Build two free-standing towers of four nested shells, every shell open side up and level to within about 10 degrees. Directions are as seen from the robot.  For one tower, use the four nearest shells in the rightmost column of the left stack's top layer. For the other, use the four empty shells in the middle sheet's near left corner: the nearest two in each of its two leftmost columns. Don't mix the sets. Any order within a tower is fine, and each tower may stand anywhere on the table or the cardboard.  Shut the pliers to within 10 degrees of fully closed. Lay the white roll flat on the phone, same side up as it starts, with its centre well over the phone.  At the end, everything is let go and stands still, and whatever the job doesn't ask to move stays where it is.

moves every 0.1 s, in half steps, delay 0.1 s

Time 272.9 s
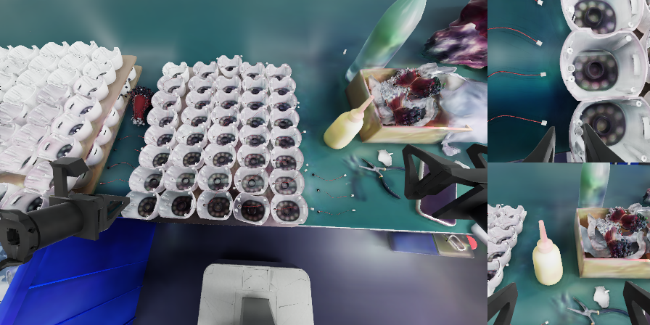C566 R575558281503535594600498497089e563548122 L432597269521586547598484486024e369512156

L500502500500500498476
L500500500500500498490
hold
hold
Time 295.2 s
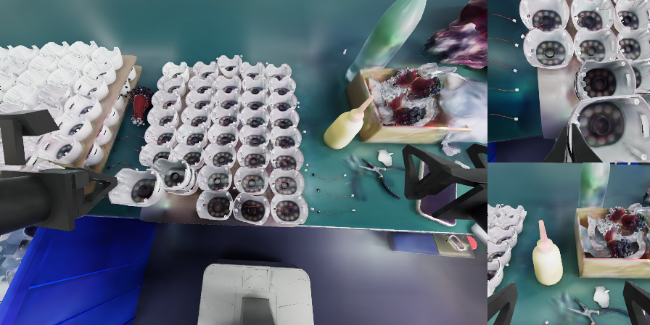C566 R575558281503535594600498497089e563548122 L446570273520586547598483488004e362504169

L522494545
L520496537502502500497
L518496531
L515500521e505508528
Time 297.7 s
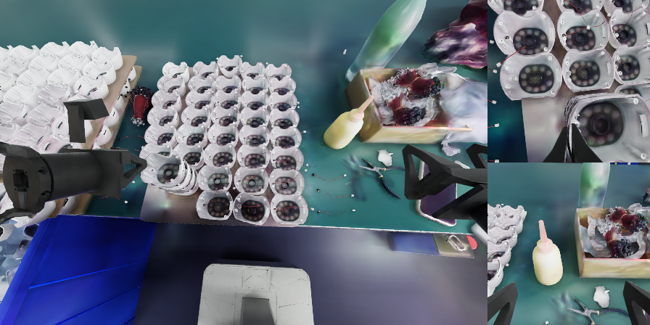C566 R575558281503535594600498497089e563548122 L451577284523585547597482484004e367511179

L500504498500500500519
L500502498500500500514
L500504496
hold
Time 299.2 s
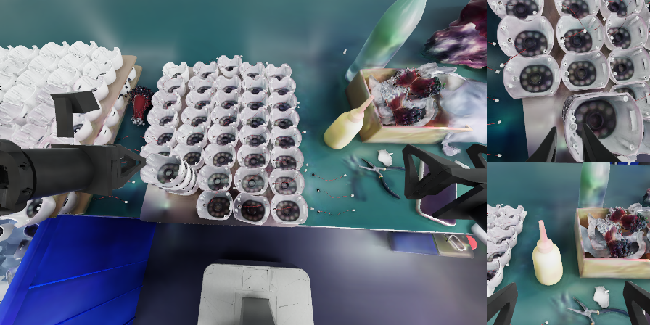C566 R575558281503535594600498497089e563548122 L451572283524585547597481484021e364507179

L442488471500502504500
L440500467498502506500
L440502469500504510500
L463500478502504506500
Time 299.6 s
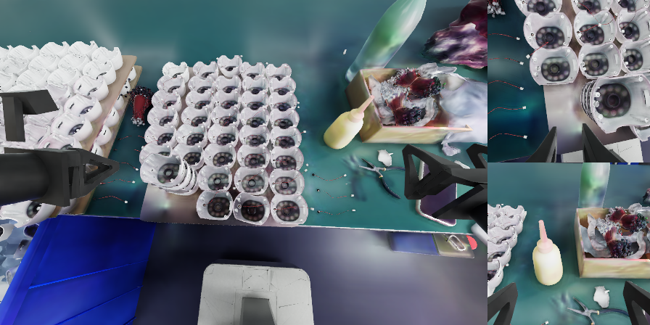C566 R575558281503535594600498497089e563548122 L441569279523585547597484483021e357493178

L465498478502506506500
L469500482502504506500
L463498480502504508500
L467496486502504506500
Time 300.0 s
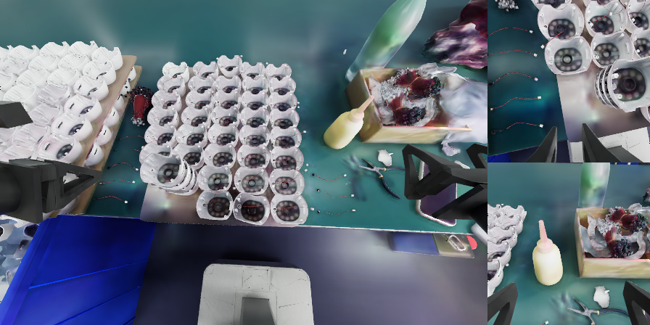C566 R575558281503535594600498497089e563548122 L435569275521585548597487480021e352478179

L467496484502506508500
L465496484504506508500
L465496480504506508500
L463498480502506510500
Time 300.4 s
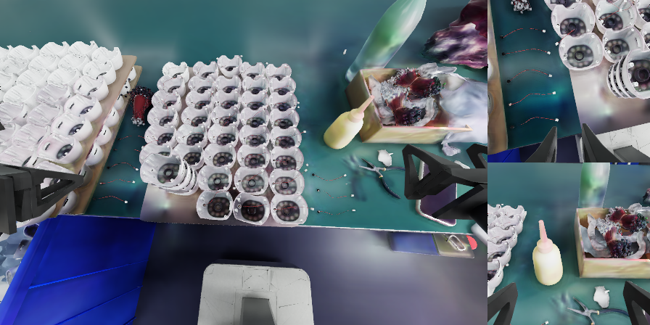C566 R575558281503535594600498497089e563548122 L429568272520584551597491477021e350463184

L461494482504508510500
L467492488504506508500
L480496491502504506500
L472492491504506506500
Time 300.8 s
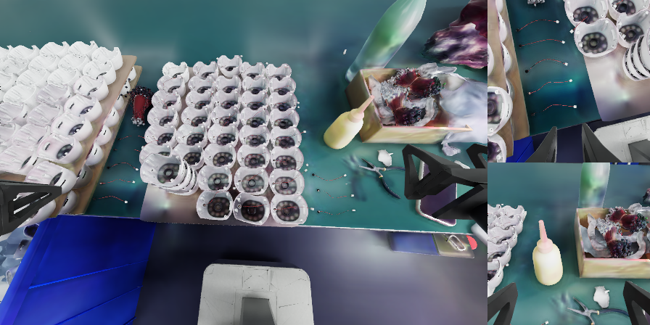C566 R575558281503535594600498497089e563548122 L421568269517584551596497473021e350448190

L477494489504504504500
L453492480504506510500
L443486483511510511500
L457492482504508510500
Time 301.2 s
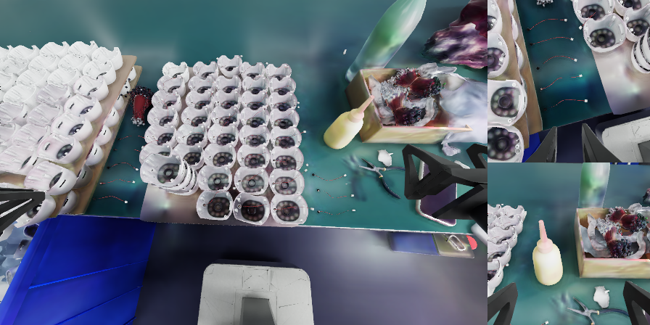C566 R575558281503535594600498497089e563548122 L415567265516582554595502469021e351439193

L457488488504506510500
L453486486510508509500
L438494469507510514500
L461492486504506510500
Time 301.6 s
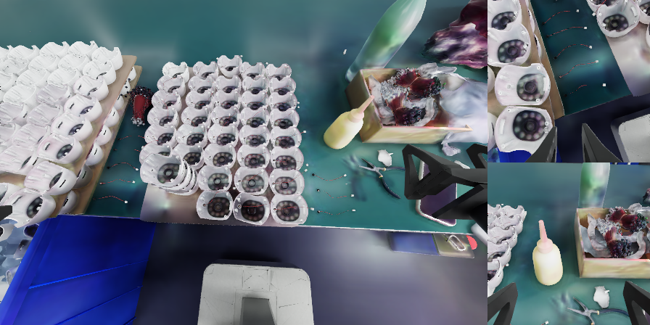C566 R575558281503535594600498497089e563548122 L406566260514581556593509464021e354428196

L470496497504504506500
L470502494506506506500
L467506486504504506500
L480510493
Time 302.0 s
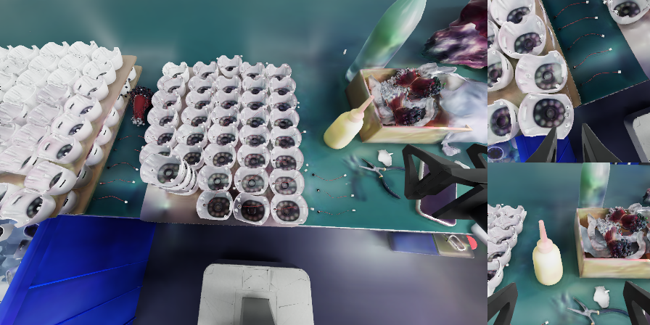C566 R575558281503535594600498497089e563548122 L399566257512580558591515460021e355424197

L486512503502502504500
L494510504
L498512500
L500514500
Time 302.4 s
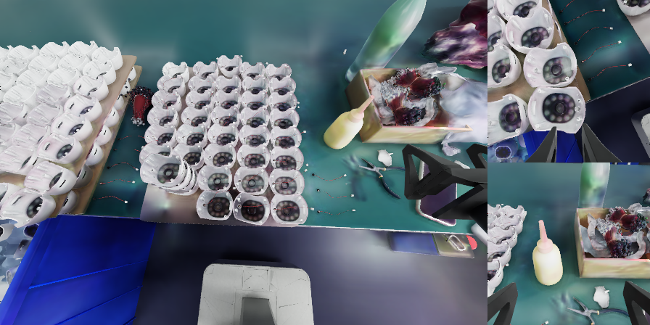C566 R575558281503535594600498497089e563548122 L395567257511580559590518459021e355425197

L500514502
L500514504
L502516504
L502514502
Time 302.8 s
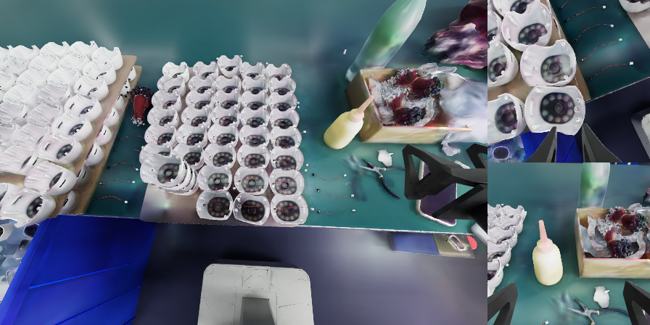C566 R575558281503535594600498497089e563548122 L395570257511580559590518459021e354427196

L502508500
hold
hold
hold
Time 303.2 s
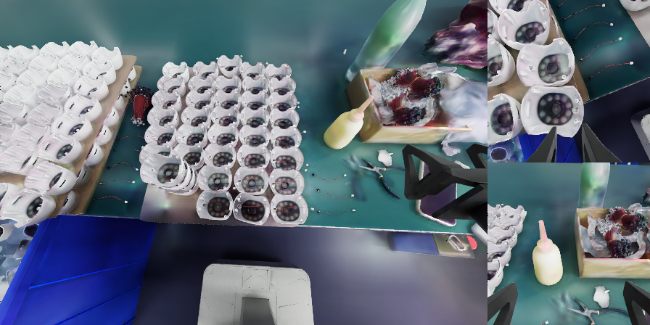C566 R575558281503535594600498497089e563548122 L395571257511580559590518459021e353430195

L506514510
L515528515502498502500
L523544517504496500500
L527554513502494500500
L516556505
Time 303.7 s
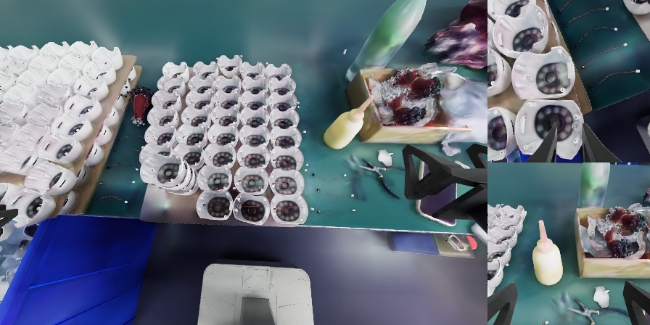C566 R575558281503535594600498497089e563548122 L398576262509579561590521461021e351439192

L508550500
L502536494
L500520498
L502506502500500498479
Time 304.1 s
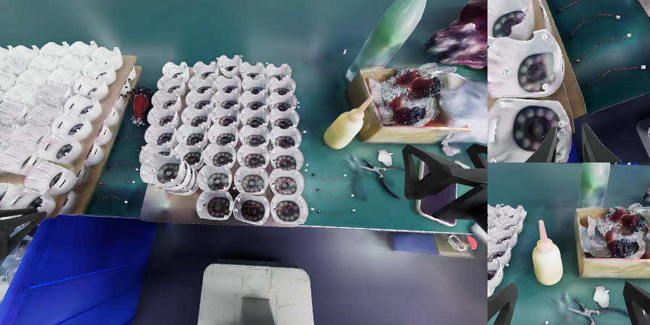C566 R575558281503535594600498497089e563548122 L399585261508579561591520463021e349452187

L502500502500500498479
L500500502500500500493
hold
hold
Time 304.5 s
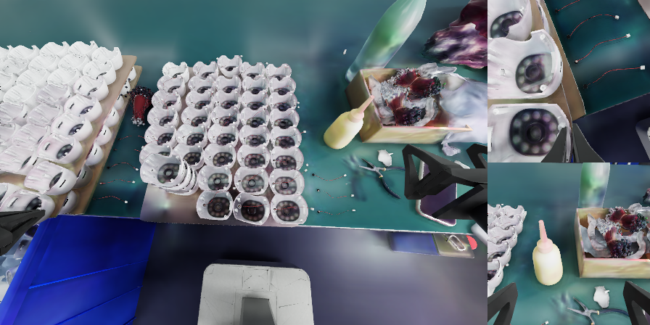C566 R575558281503535594600498497089e563548122 L399586262508579561591520462005e349453186

hold
L502484492
L505468482
L503442486
L502422500
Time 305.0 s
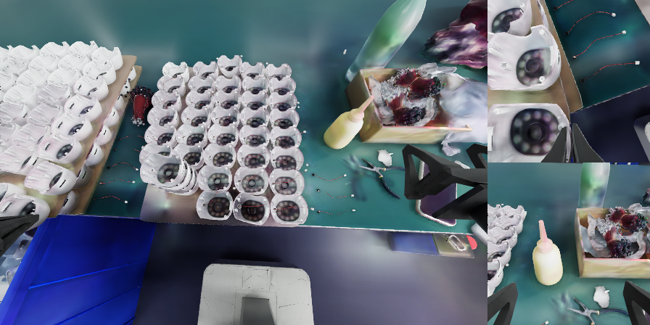C566 R575558281503535594600498497089e563548122 L400583258508580560591519462005e350447189

L499422516
L497434520502498502496
L500460536502492500496
L502482548500486500496
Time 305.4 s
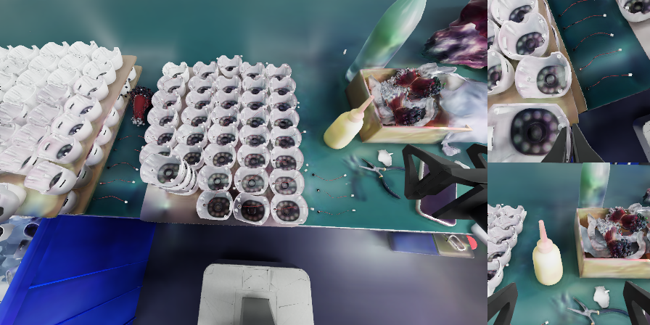C566 R575558281503535594600498497089e563548122 L399569261507579561591520464005e353433195

L507496566502482498496
L508502572502480498496
L505508564500482498496
L507510560500482496496
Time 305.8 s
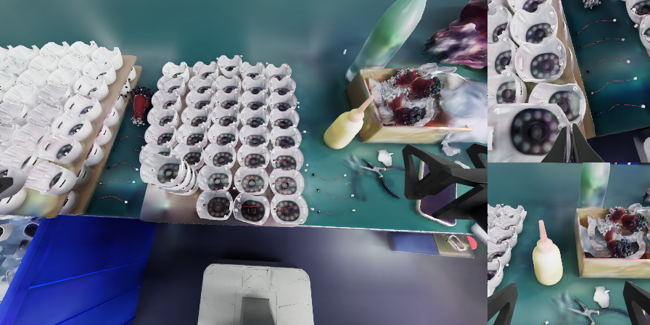C566 R575558281503535594600498497089e563548122 L400568274500579561595520474005e351441192

L505510554500482498496
L504508542500486498496
L508508536500488496496
L505506524500490498496
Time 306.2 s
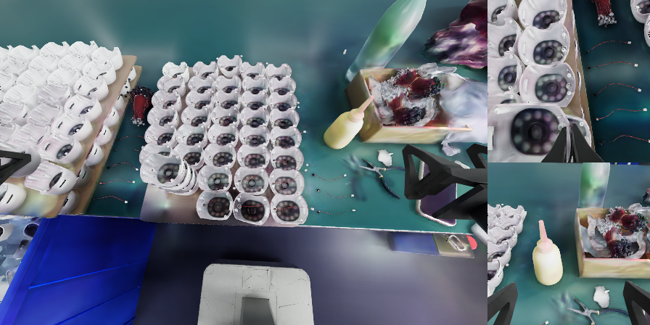C566 R575558281503535594600498497089e563548122 L401569284495580560597519484005e350457186

L501498518502494500496
L503502522500494498496
L502502534500490500496
L506500544504488498496
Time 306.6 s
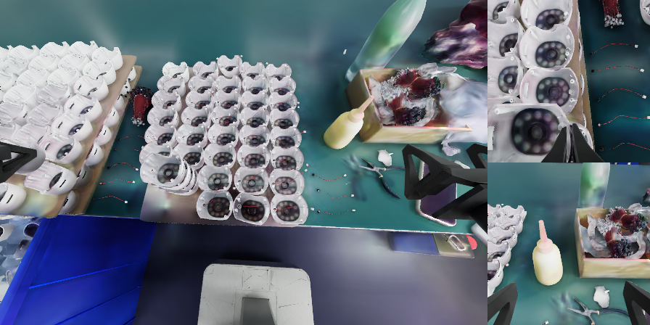C566 R575558281503535594600498497089e563548122 L400570288491580559597519489005e350467183

L510504532502492496496
L507502524502494498496
L501496522502494500496
L501496520
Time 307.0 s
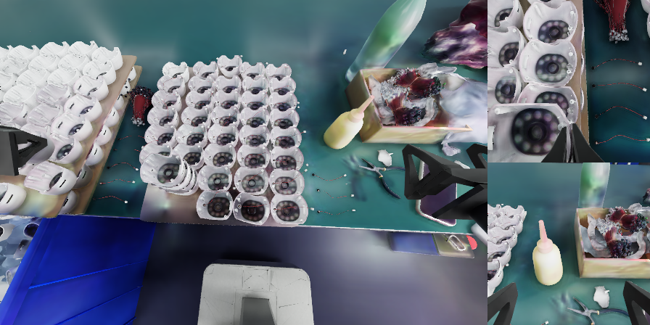C566 R575558281503535594600498497089e563548122 L402571294489580559598518494005e353481180

L501498518500496500496
L501500518500494500496
L505500518502494498496
L505500512
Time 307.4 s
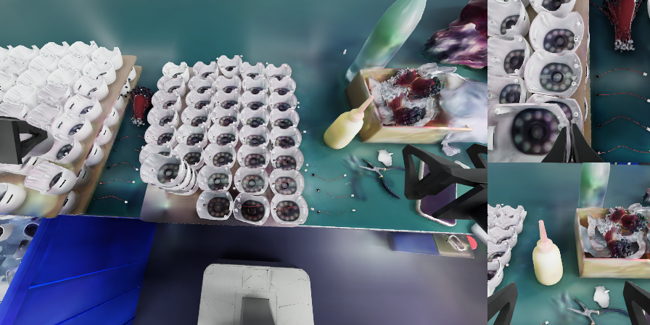C566 R575558281503535594600498497089e563548122 L401570298487580559598518497005e354486180

L502500506
hold
hold
hold
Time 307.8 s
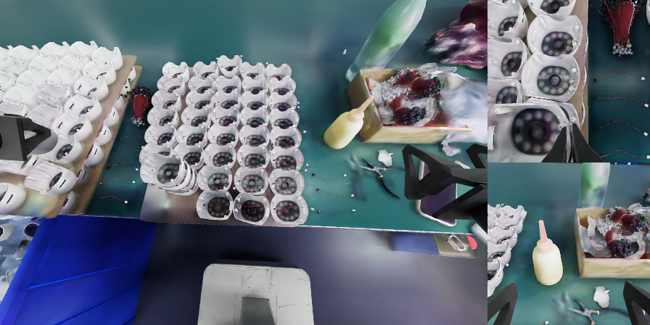C566 R575558281503535594600498497089e563548122 L402570299487580559598517498005e355489181

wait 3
L503500526496506498496
L504500550494512498496
L502492550498508496496
L504488546500506496496
L504498538496508498496
